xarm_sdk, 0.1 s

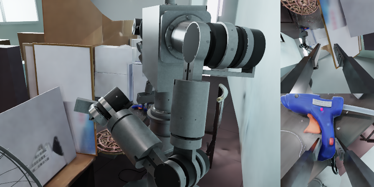R -1 -611 28, 8 -33 -94, -97 -24 0, 27. L 334 42 359, 8 -96 -27, 95 0 30, 26. Base. Camera 282 875 704, -15 -93 -34, -99 16 0
right.set_servo_cartesian([-0.9, -610.7, 28.3, -179.9, -20.1, -76.4])
right.set_gripper_position(295)
left.set_servo_cartesian([333.7, 42.2, 359.2, 131.5, 66.4, 44.0])
left.set_gripper_position(286)
base.move(0.0, 0.0, 0.0)

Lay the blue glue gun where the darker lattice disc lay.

right.set_servo_cartesian([1.3, -606.4, 37.3, -179.9, -20.2, -76.3])
right.set_gripper_position(0)
left.set_servo_cartesian([333.7, 42.0, 359.2, 131.5, 66.4, 44.0])
left.set_gripper_position(277)
